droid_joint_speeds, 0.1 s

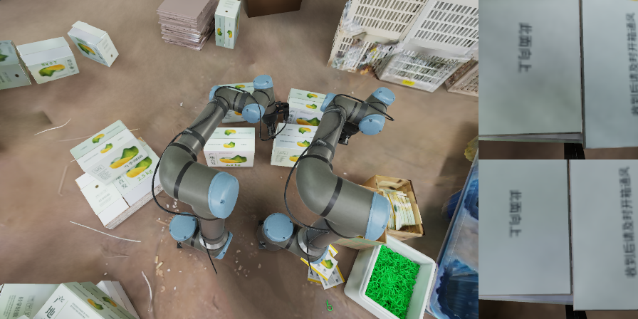R joints -117 -96 -94 -90 102 -112, 396 -490 245, -4 28 -96, 99 -11 -7, 0. L joints -112 -101 -90 -83 73 74, 428 -203 244, -20 -27 -94, -98 11 17, 0. Camera -175 -43 1151, 46 1 -89, 1 -100 0

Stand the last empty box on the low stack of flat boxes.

[0.18, 0.13, 0.26, -0.38, -0.02, 0.00, 1.00, 0.12, 0.25, 0.14, -0.35, 0.04, -0.02, 1.00]
